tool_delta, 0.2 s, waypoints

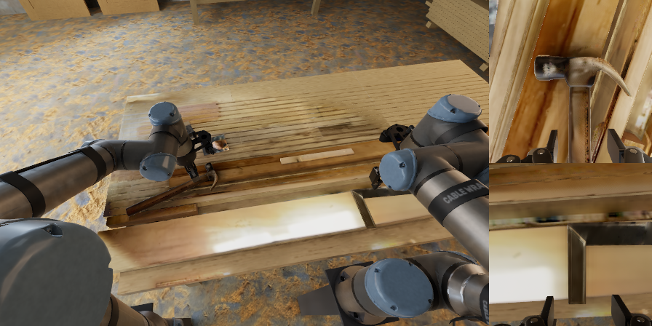R 435 634 345, 1 100 -3, 99 0 10, 56. L -191 712 433, 5 100 3, 47 0 -88, 50. Camera 803, -1 83 56, 100 1 0

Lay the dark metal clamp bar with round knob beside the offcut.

R499500500500500500499 L500498531499500501501
